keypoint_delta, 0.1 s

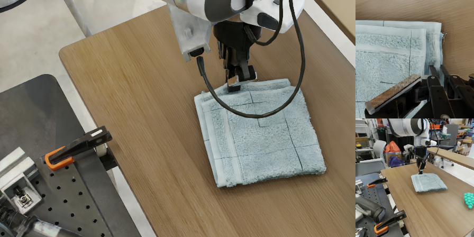R 92 776 527, 1 99 -14, -21 14 97, 9. Camera 811, 0 86 51, 100 0 0

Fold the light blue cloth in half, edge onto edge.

R499440457494507543497499526
